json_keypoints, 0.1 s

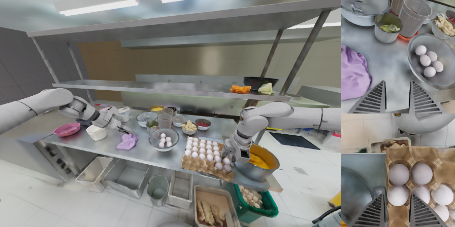R 441 -328 107, 19 -6 -98, 29 96 0, 48. L 589 313 199, 42 -44 -79, -33 -89 31, 45. Base. Camera 46 25 631, 89 0 -46, 0 -100 0
{"right": {"points": [418.0, -320.9, 224.6, 431.4, -360.3, 107.0, 450.9, -294.9, 107.1]}, "left": {"points": [538.6, 365.5, 294.0, 578.5, 284.1, 209.0, 600.1, 341.6, 188.7]}, "base": [0.0, 0.0, 0.000]}

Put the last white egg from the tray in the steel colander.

{"right": {"points": [415.5, -320.1, 207.9, 427.3, -358.5, 89.8, 447.0, -293.8, 90.1]}, "left": {"points": [538.8, 365.6, 293.8, 578.6, 284.0, 208.9, 600.3, 341.8, 188.5]}}
